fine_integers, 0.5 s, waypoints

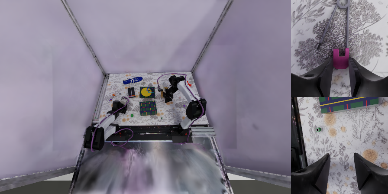R 254 -160 171, -18 56 -81, 97 -2 -23, 40. L 235 247 19, 64 -28 -71, -40 -92 0, 24. Camera -169 10 958, 50 2 -86, 0 -100 -2
25385,-16004,17113,-18767,-17161,-3453,4004,23457,24676,1920,27116,-5698,11142,2377

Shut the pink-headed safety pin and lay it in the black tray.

37495,-12233,17311,-18355,-12444,-6664,2394,32957,16715,11765,22315,-4767,9417,0
